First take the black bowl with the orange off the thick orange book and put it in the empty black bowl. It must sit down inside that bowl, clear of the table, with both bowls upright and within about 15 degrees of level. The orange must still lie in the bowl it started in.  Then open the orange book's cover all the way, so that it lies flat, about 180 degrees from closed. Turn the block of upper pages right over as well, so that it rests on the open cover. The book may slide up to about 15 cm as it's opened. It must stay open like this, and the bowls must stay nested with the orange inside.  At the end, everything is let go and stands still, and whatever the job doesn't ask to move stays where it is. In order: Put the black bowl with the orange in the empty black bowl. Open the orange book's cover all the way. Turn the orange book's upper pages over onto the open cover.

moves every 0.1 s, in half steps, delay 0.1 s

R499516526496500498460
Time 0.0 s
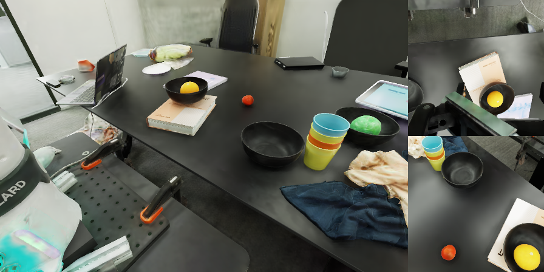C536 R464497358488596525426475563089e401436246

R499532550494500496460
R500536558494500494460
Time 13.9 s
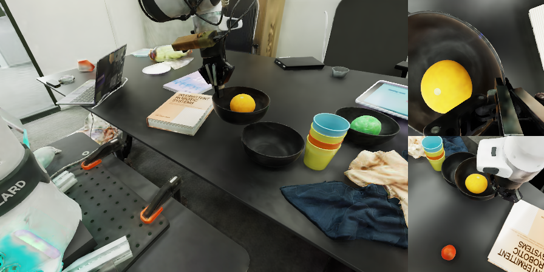C536 R513574399517598486427522565004e464431331

R547486449
R551490447
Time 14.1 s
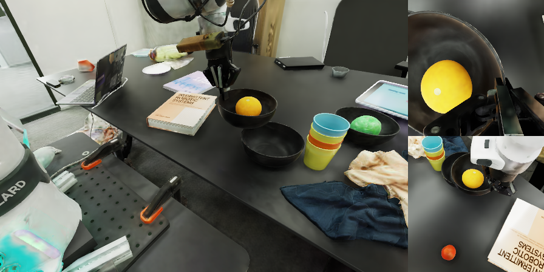C536 R517574395517598486427522565004e465430329

R549492451
R549494451
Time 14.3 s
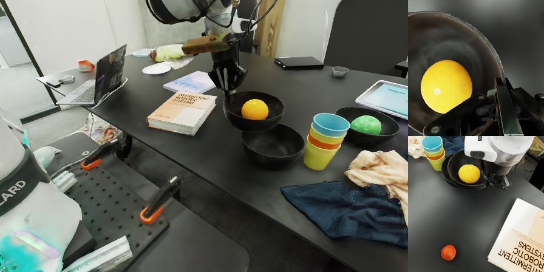C536 R520574390516598486427522565004e466430327

R547494457
R535492471
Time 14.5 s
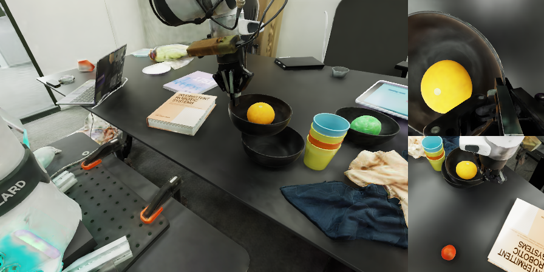C536 R524574386516598486427521565004e466429326

R529492477502494500496
R526492483500494500496
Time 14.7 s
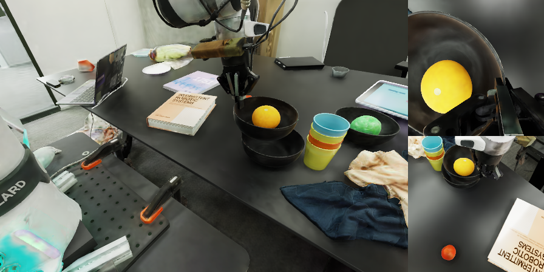C536 R526575383516598486427521566004e467429325

R524490485500494500496
R524490487500494500496
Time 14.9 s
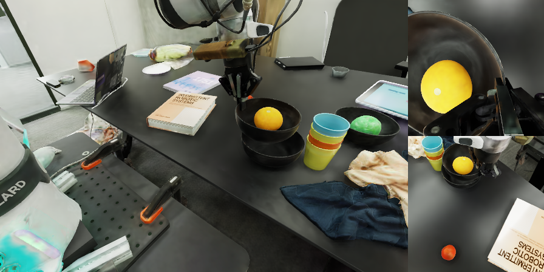C536 R527575381516598486428521566004e468429324

R524490489502494500496
R524492489502494500496
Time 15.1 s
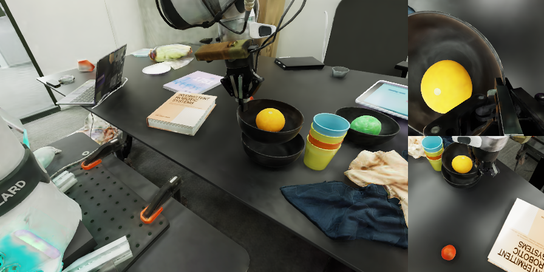C536 R528575380516598486428521566004e468429324

R524492489502494500496
R524492489500494500496
